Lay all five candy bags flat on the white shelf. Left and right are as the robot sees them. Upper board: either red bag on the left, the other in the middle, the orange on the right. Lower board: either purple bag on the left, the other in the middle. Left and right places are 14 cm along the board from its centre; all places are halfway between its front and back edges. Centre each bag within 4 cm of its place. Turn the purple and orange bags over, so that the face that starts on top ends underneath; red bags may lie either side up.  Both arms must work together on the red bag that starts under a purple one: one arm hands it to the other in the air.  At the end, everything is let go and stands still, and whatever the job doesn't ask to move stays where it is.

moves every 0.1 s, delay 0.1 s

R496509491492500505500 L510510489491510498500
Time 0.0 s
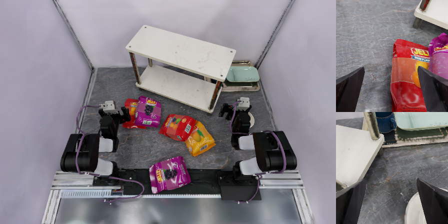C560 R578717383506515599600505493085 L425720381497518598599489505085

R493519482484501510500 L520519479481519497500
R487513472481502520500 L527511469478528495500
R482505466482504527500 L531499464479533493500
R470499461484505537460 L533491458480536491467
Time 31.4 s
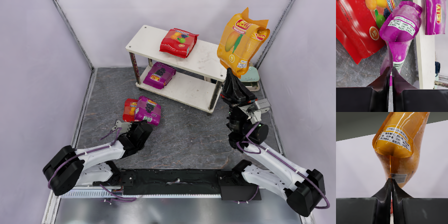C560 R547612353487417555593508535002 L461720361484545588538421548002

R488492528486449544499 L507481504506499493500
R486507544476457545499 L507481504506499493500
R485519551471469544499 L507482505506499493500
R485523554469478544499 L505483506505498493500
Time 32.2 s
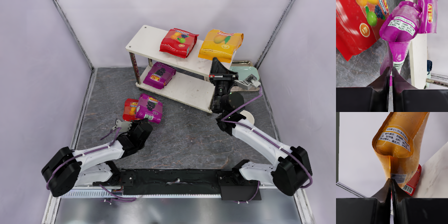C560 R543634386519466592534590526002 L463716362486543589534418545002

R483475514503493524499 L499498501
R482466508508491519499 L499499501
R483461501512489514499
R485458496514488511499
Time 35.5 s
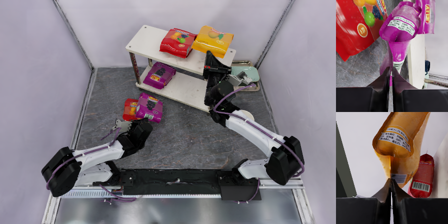C560 R538632391522473594506596526002 L463715362486542590533417544002

R499528497500499503499 L503509486484512509500
R499524497501499503499 L507501479475521512500
R499523497502500502499 L513490475468527513500
R498527499501500501499 L517475473463534514500
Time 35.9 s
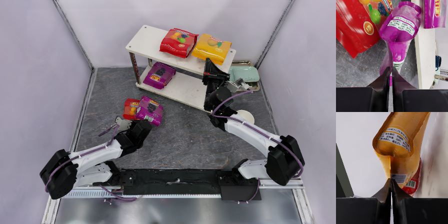C560 R539641391522475594504597524002 L463715360490551585543425550002

R496530501499500499499 L518468469458539516500
R495525503 L516471469457545521500
R494521504 L513478469457549526500
R494516504 L511487470461556531500
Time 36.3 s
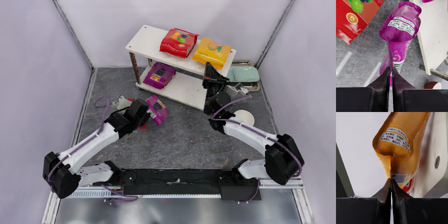C560 R539645390522474594503597526002 L468698360504572569566446552002

R494514503 L510490472465561533500
R494515503498500498531 L510491477473566532500
R494516503497500498531 L510491482479569531500
R495519496497501498525 L511493486487571529500
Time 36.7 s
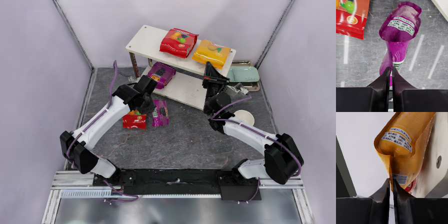C560 R539644389523472593501596529018 L474690362507588547596482519002

R496527491495504496500 L513493489492572528500
R491532482493503495500 L518493493499573527500
R488535476491504494500 L521492497504573526500
R489543474485501491500 L525489504514570525500
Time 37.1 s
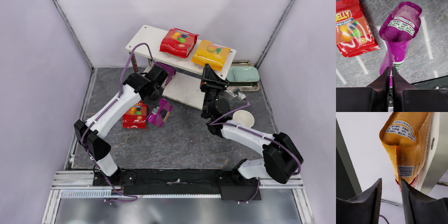C560 R536646385522471593498595531032 L479686366510590543591509459002

R493547473481498489500 L529485512522567524500
R509547472478497488508 L535478521533561521500
R520550473474495488508 L539471527542556518500
R529555473472496487506 L537466528547546513500
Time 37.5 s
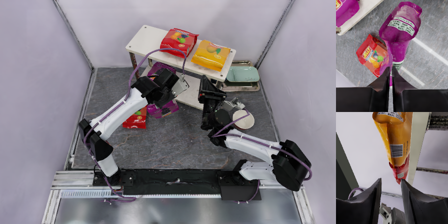C560 R535651374517478596497597523036 L488683370519583552547539421002

R532560474471496487500 L536458530551538507500
R533563474471496487500 L535458533549529501500
R534565475472496488500 L534462534547523498500
R530554481477498490500 L532468535544516495500
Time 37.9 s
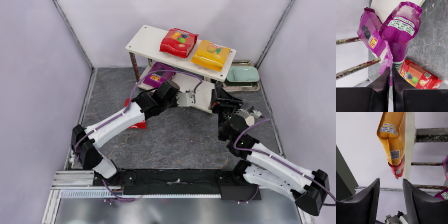C560 R546653363512489599492599512039 L495681377533562571513572431002

R525542486482500492500 L531473535541513493500
R513538494485500491500 L528477535538510490500
R504537501486501490500 L526480537537508488500
R502532503488501490500 L523492538532505489500
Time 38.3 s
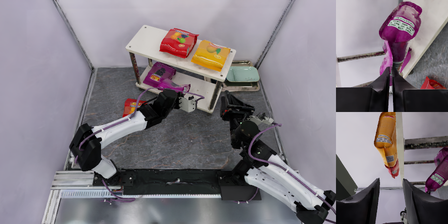C560 R554656357510496599490599505039 L501683385542538583507589455002

R502528503490502491500 L518504537527504491500
R503526503490502491500 L514505531521503493500
R503525503491502491500 L512501524518504493500
R503523503491502492500 L512492518516505493500
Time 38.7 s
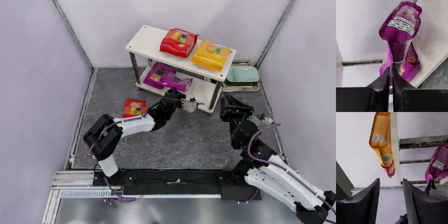C560 R554658357509499600491600502039 L503693395541523588509595471002

R502519502493501493500 L512488515516505492500
R501515501494501494500 L512488514515505493500
R501509500497500496500 L512491514514505493500
R501505500 L511498513511505495500
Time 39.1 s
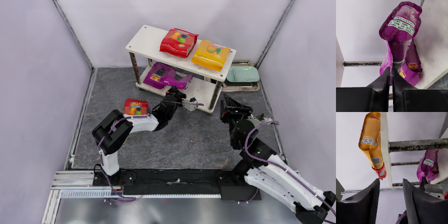C560 R554662358511504599497600496039 L504696400541514590512597479002

L510502513510505497500
L508497511508505497500
L506491508507505498500
L505484506507505497500
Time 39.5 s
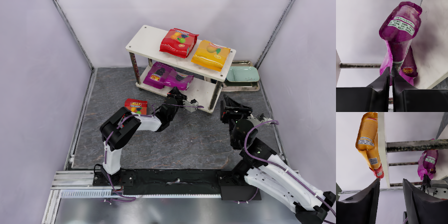C560 R554663358511505599498600495039 L506702402541512590513598482002

L505481505507505497500
L505481505507505497500
L505481505507505497500
R500498500 L506482504507504497500
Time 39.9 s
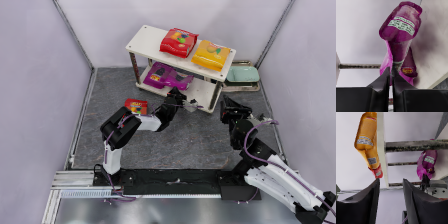C560 R554664358510505599499600495039 L506702403542511590512598482002

R500497500 L506485502505504497500
R500497500 L507489500504503498500
R500497500 L507494499502503498500
R500498500 L506497499
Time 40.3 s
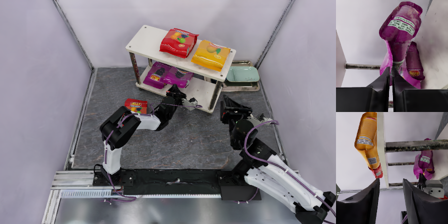C560 R554664358510505599499600495039 L506698404543505590514598487002

L505500499
L503503499
L502504499
L501504499
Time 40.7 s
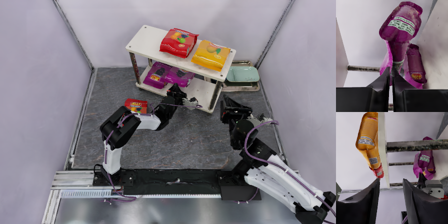C560 R554663358510504599499600496039 L507697404545504589515598488002

L500502499
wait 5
L500510499496501501500
L501519498493502502500
L501529498491502503500
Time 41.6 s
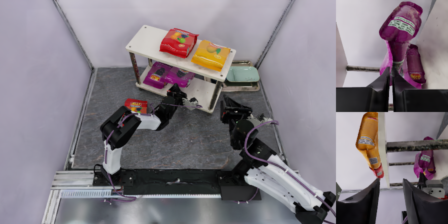C560 R554663358510504599499600496039 L507698404545505589515598487002

L501537498489503504500
L499539498491502504500
L498539499493501503500
L496538499496500503500
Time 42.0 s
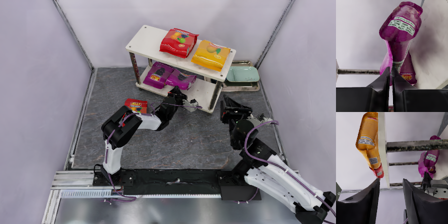C560 R554663358510504599499600496039 L508703403547510588514597481002

L494536499498500502500
L493534499
L492540498498499502500
L492547497495499505500
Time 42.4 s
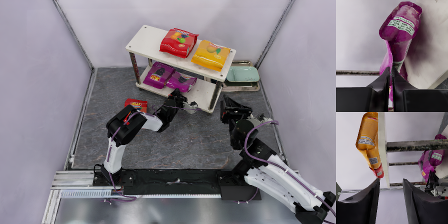C560 R554663358510504599499600496039 L509709404548508588516597482002

L491553496493500507500
L491551495491500508500
L491548495490500509500
L490547494489500510500
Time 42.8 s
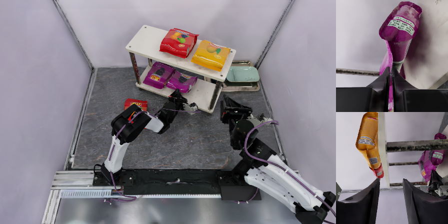C560 R554663358510504599499600496039 L509710405548503588519597486002

L490546494489500510500
L490546494489500510522
L490546494489500510522
L491544495489499510519
